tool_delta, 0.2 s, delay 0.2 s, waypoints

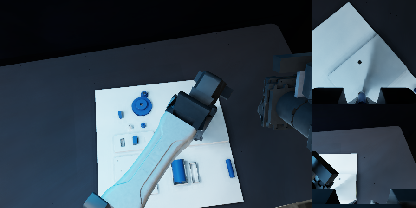R 246 547 239, -7 71 70, 99 0 10, 26. L 94 710 244, 22 92 32, 83 0 -56, 13. Camera 769, 0 91 42, 100 0 0

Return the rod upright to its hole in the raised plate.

R500501500499500500499 L497499505500497501487
